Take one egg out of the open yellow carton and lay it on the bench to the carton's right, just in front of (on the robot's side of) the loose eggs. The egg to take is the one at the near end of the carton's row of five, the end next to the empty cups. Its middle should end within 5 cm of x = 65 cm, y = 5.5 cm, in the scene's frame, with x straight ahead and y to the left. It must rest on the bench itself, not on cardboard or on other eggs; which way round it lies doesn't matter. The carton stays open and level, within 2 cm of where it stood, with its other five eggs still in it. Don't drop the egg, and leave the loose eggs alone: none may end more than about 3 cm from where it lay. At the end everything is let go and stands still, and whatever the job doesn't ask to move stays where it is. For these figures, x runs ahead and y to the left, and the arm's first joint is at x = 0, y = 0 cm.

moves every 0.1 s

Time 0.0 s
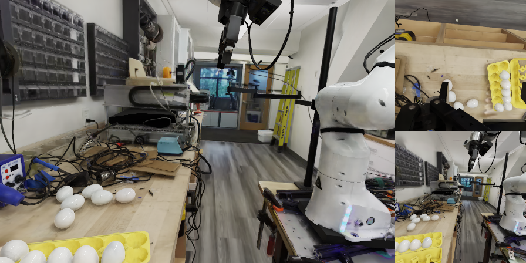C512 R515493401487599496504496400087e642440391

R496504496500500499476
R493508493500500499476
R482521482501499497479
R472531472501498496489
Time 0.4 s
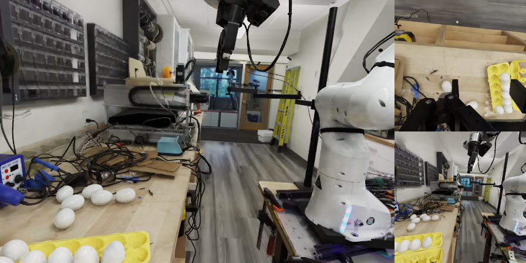C512 R513496399489599497505497400064e639439391

R460544460501497493500
R453552454502497491500
R449557451502496488500
R446557451502496486500
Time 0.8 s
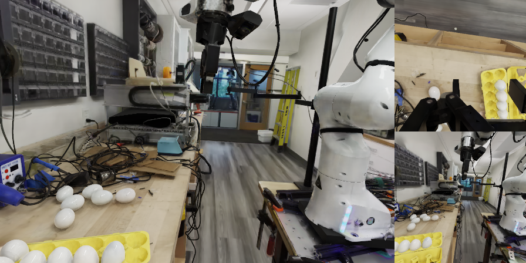C512 R504509388496600499508499400064e627433391

R444555452502496485500
R442554452502496485500
R442555452502495485500
R442556452503495484500
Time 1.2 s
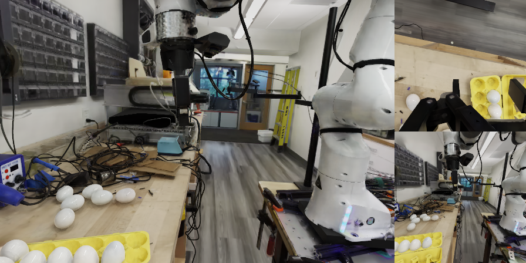C512 R490529373513599502515500401064e596429388

R442558453503495484500
R443559455504495484500
R446561458505495484500
R447561460505495484500
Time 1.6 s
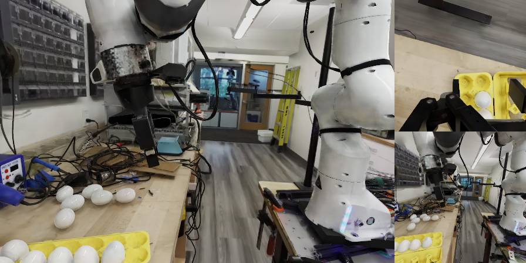C512 R477548359527596505521499402064e567437384

R451560463505496486500
R454559466505497488500
R461551473504498491500
R467543479504498493500
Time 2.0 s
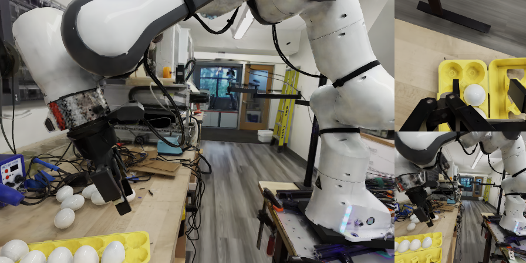C512 R466566349538592508525499403064e545452379

R475529487503499495500
R481518492503500497500
R487506496503500498500
R491498499503500499500
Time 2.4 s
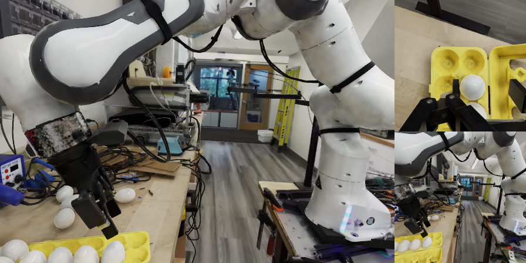C512 R462574347541591509526498404064e537460377

R494494500503500499500
R496494500
R497495501
R497496501
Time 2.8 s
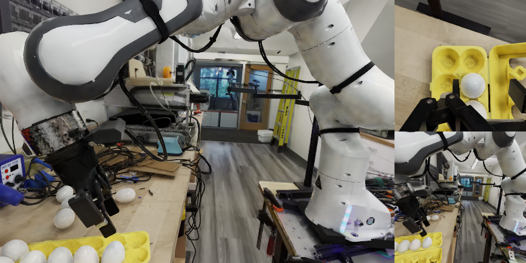C512 R461573347541591510526499404064e537461376

R497498500
R498499500
hold
hold
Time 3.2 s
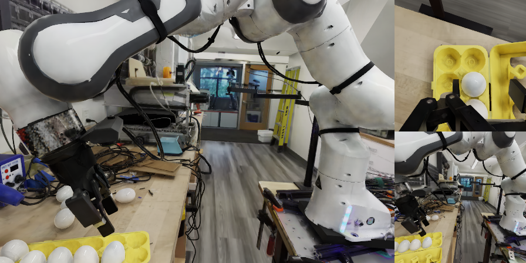C512 R461573346541590512526500404064e536462376

hold
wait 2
R498513501
R496526501
R496538501
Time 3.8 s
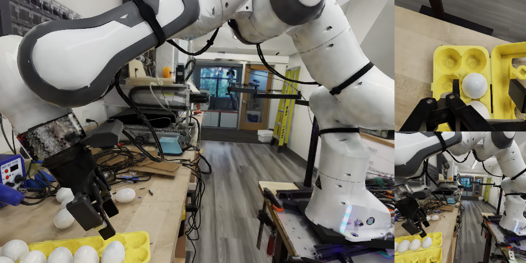C512 R461576347542590512526501404064e535464376

R495546501
R495544501
R495538501
R495526501
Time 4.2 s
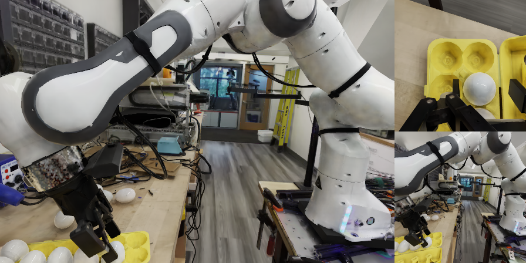C512 R462587347543589512527500404064e532469375

R495518501499501503500
R495509501499501503500
R496505501499500503500
R496503501500500503500
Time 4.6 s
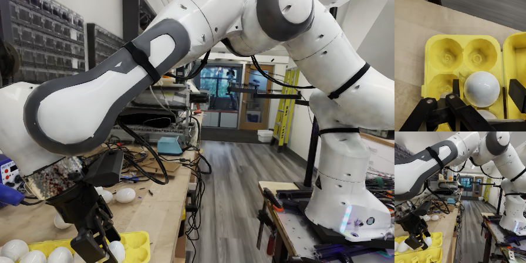C512 R462591347543589512526500404064e531471375

R497502501
R497502501
R497502501
R499502501500500502460
R501502502500500501460
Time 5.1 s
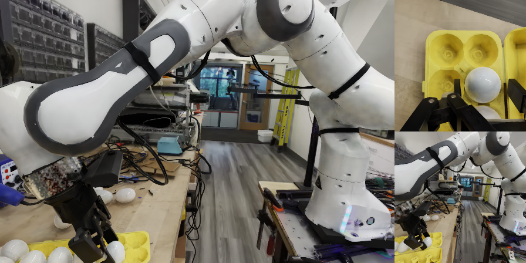C512 R460591347542590512526500403061e531471375

R502501502500500501460
R503500501500500500460
R503499501500500500460
R503499501500500500460
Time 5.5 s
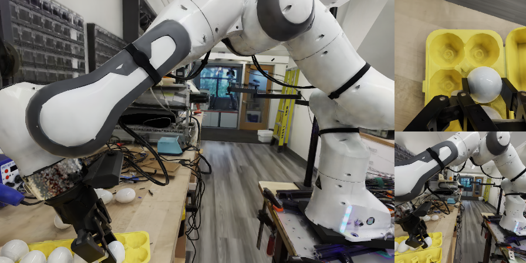C512 R460591347541590512526501403043e531470375

R503499501500500500460
R503499501
R503499501
hold
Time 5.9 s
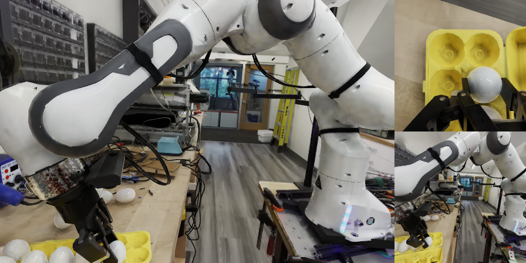C512 R461591347541591512526501404043e532470375

hold
R500492499
R499484499
R499471499
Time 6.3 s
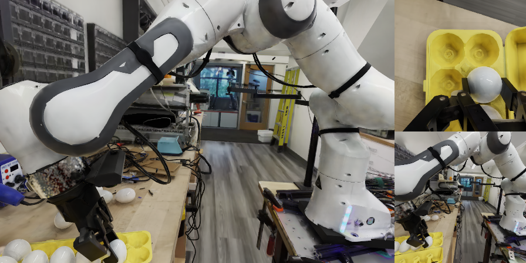C512 R461590347540591512526501404043e532469375

R500460499
R502456499
R503457499
R504470498
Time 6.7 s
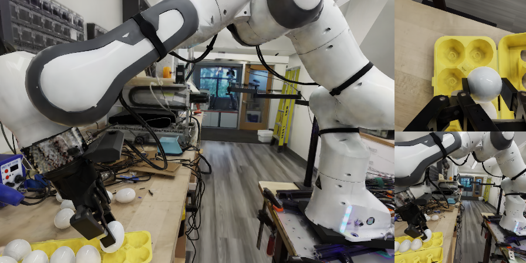C512 R460579348539591513526502404043e535464375

R505483498
R505493497
R504498497498501497490
R503498497498501497490
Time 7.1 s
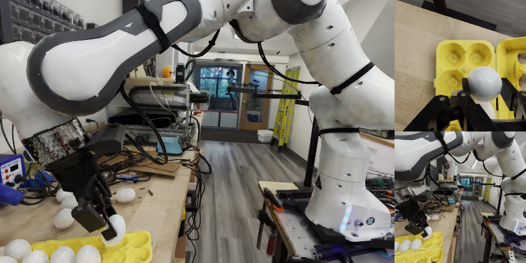C512 R461577348539591513526502404043e536462376

R502497496
R500497497
R499497498
R497497499
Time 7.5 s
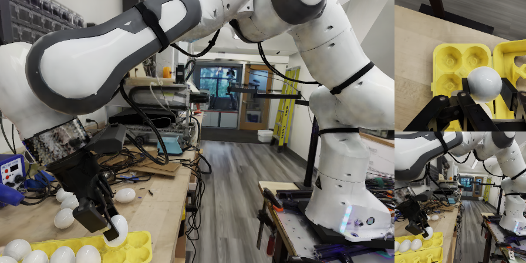C512 R462577347541590512525501403043e536462376

R496498499
R497500500
R498501500
R499503499
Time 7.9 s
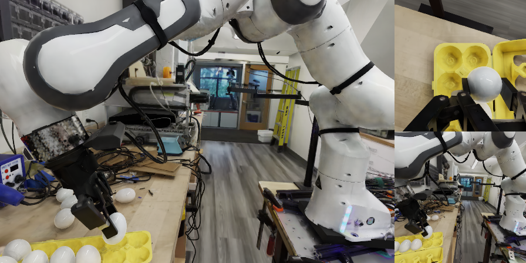C512 R461576348541590511525500403043e536463376

R499503499
R499503498
R499502499
hold
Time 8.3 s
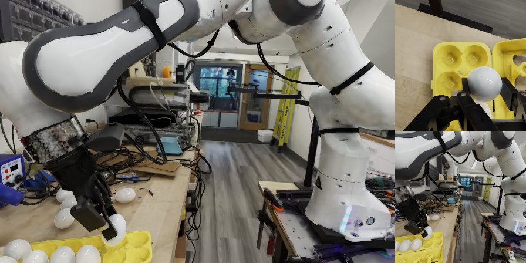C512 R461576347541590511526500403043e536463376

hold
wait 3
R499498506500500503490
R497496511500500505490
R492494524499502511490
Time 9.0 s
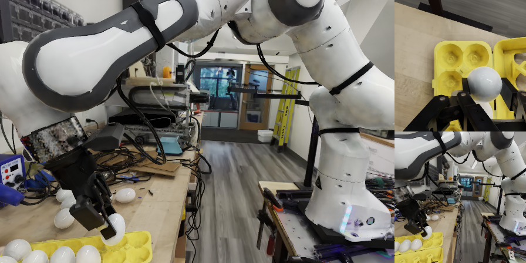C512 R460576348540591510525500403043e536462377

R487491536498503518490
R487491543498504523490
R490490546499504525490
R495492544499504526490
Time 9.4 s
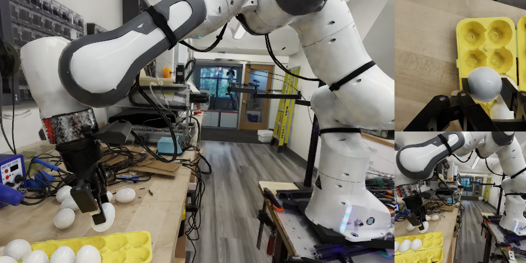C512 R451575358521598505520500402043e541456381

R497494540499504526490
R499497537499504526490
R499498536499504526490
R498500535499504526490
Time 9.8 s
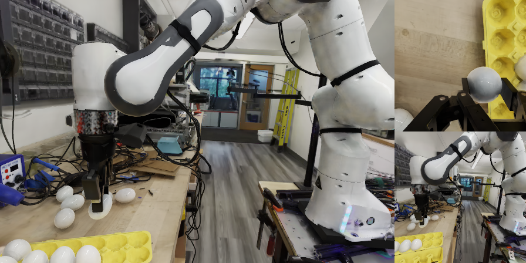C512 R445576368496600501514502401043e547449385

R497500534499504526490
R496503533499505526490
R496504532499505526490
R495508530498506525490
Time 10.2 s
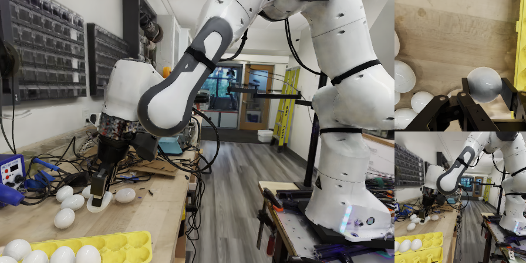C512 R440578377471596500509503400043e549447387

R494512529497506525490
R493520526497505524490
R492527523497505522490
R495531516498503517490
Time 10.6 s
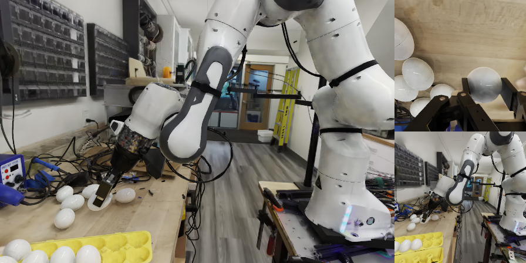C512 R437584386451587500503502400043e544452388

R496532510498502513490
R498524504499501508490
R498515501499501506490
R496507500500501504490
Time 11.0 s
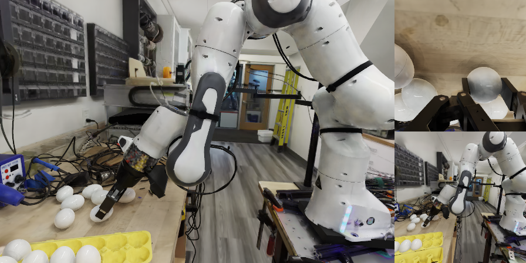C512 R437593388445584500502501400043e537459388

R497503500500501504490
R499504500
R500505500
R501505500
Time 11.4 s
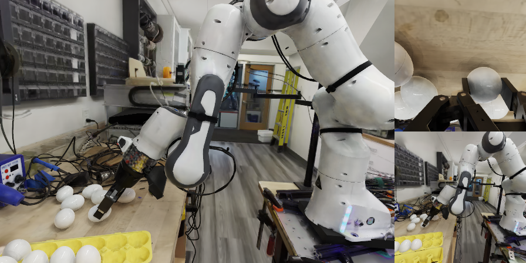C512 R436593388444583500502501400043e536460388

R502505500
R503505500
R503505500
R503505500500500501527
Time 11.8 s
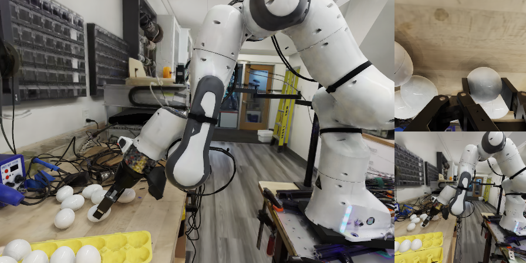C512 R435593388443582500502501400043e536460388

R504505500500500500527
R504505500500500500527
R503502500500500500520
R500497499500500501511
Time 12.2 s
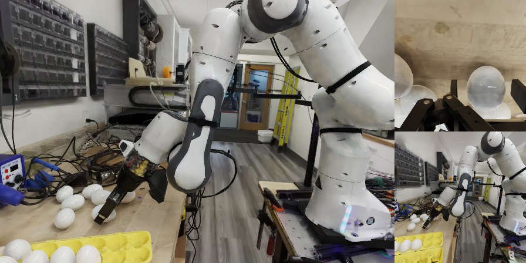C512 R437596388444583500501501400069e535462388

R498493499
R498493498
R500494499
R501496500
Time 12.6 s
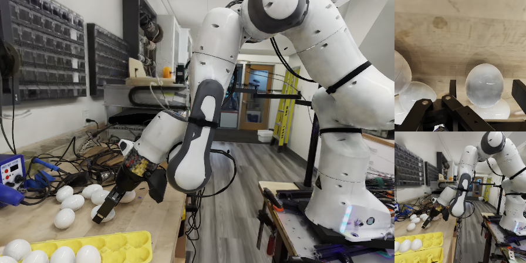C512 R436595388443582500501501400070e535462387

R501497500
R502497500
R502497500
R502498500
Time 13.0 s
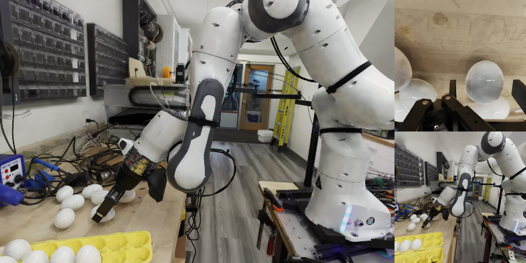C512 R435595388443582500501501400070e535461387

R505491500
R508483500
R514466500500500499510
R519451501500500499510
